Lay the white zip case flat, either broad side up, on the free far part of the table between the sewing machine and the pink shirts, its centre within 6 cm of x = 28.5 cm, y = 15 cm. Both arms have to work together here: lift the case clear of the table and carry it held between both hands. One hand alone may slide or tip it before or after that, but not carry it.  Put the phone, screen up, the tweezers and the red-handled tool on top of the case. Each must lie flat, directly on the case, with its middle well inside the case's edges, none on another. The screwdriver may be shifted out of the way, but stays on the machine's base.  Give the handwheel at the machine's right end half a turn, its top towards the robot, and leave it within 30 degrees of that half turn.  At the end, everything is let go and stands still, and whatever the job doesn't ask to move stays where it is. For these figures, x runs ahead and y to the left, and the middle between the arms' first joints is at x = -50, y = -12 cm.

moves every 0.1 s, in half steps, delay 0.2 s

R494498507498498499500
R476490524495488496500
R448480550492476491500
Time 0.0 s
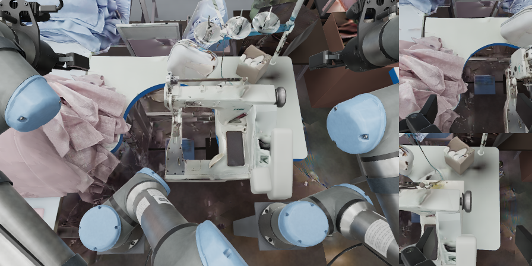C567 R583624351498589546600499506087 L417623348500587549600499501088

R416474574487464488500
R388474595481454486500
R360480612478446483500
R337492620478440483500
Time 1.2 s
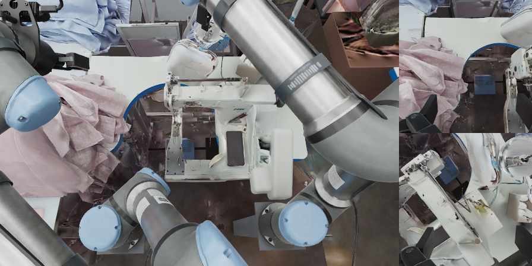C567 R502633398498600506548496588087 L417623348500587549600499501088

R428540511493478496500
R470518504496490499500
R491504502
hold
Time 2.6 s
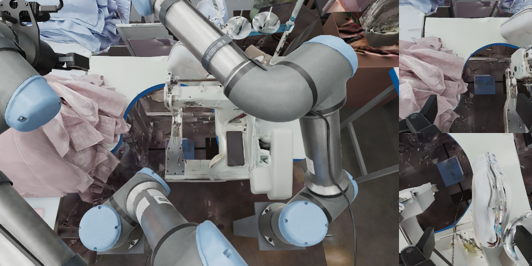C567 R483677430500600499533500594087 L417623348500587549600499501088

R501520513
hold
hold
hold
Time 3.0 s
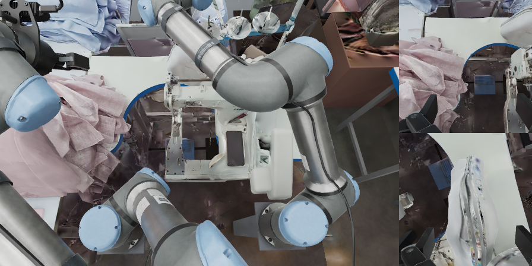C567 R483688436500600499533500594087 L417623348500587549600499501088

hold
R500528500
R502582501
R502604499
R502570499
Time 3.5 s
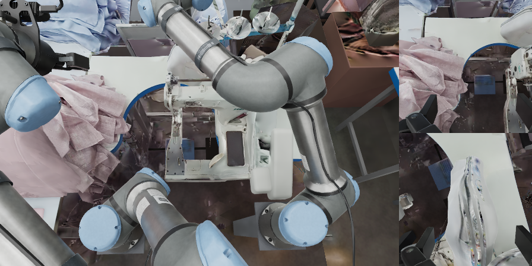C567 R483696436500600500533500594087 L417623348500587549600499501088

R502522499
R502502501
hold
hold
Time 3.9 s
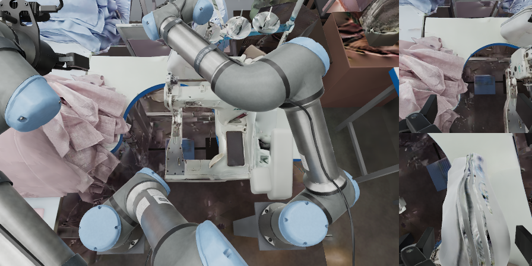C567 R483701436500600499533501594087 L417623348500587549600499501088

hold
R500500500500500500460
R500500500500500500460
R500500500500500500460
R500500500500500500460
